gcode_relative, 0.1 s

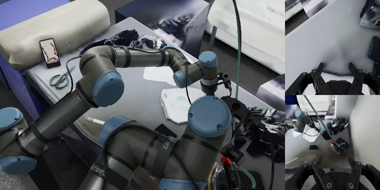R 374 -364 413, 45 1 -89, -1 -100 -1, 88. L 802 -94 2, 19 -15 -97, -62 -78 0, 87. Camera -53 -508 1098, 44 47 -76, 73 -68 0

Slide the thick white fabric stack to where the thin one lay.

T2 G91 G1 X-5.5 Y2.9 Z-0.3 A-0.1 B-0.1 C-0.9 S87.2
